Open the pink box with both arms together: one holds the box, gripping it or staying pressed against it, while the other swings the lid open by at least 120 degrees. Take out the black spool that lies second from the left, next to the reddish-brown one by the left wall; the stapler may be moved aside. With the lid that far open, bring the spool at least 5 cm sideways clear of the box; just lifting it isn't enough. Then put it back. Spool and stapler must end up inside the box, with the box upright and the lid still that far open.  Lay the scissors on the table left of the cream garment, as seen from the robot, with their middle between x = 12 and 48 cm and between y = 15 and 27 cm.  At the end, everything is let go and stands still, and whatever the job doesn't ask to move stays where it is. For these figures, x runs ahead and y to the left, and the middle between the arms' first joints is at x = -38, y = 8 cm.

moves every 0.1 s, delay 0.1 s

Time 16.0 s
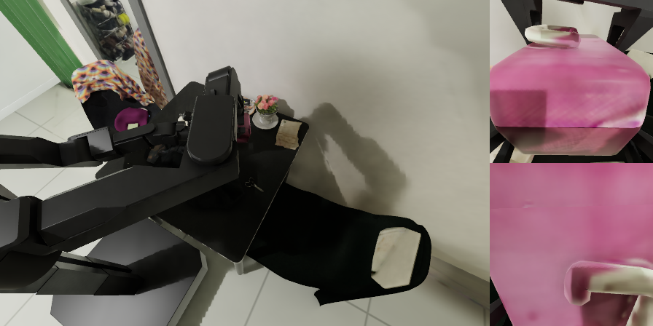C558 R489650382503599515494485599088e482581308 L472658383599508508508501400096e348656368

L510501494
L508498493
L506496494e505495503
L505496493e504496502
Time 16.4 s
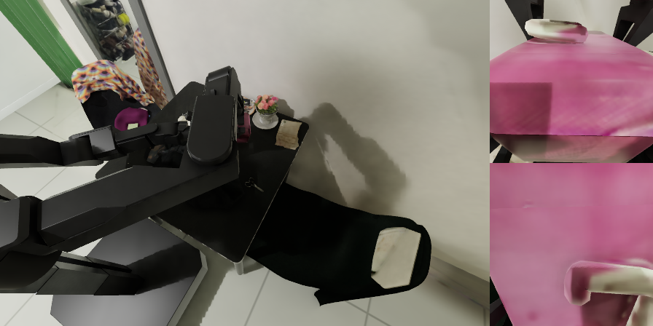C558 R489650383503599515494485599088e482581308 L474659382599508508508499400096e349655369

L503497494
L502498496
L502498496
L501498497
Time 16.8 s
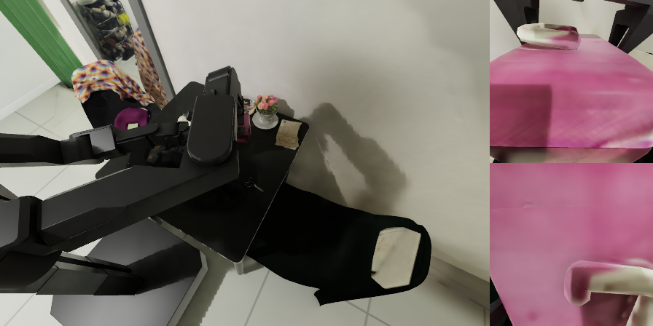C558 R489650383503599515494485599088e482581308 L475658382599508507507500400096e350654369

L501499498
hold
hold
L501499499
L501499499
L501499498
L501499498
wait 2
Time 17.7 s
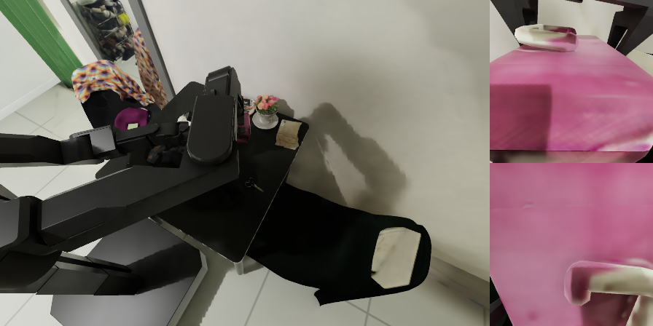C558 R489650383503599515494485599088e482581308 L475658381599508507507500400096e350654369

L500500500499500500464
L500500500499500500464
L500500499500500500475
L500500499500500500475
